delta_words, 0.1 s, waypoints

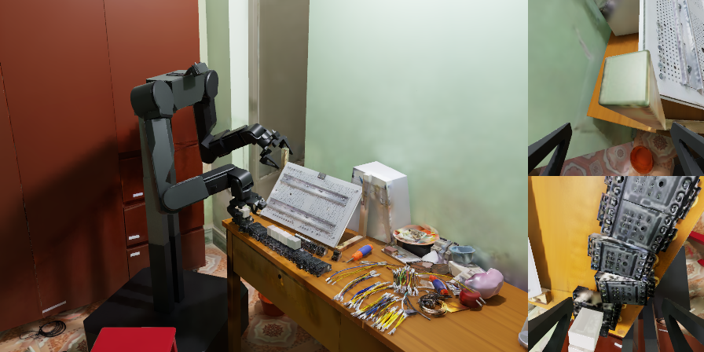R -69 822 1783, 9 98 16, -64 18 -75, 88. L 86 669 2044, 73 62 -29, -61 39 -69, 99. Camera 874, 0 34 94, 100 0 0

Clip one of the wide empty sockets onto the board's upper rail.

R right 3 near 7 tipnear 1 close 1
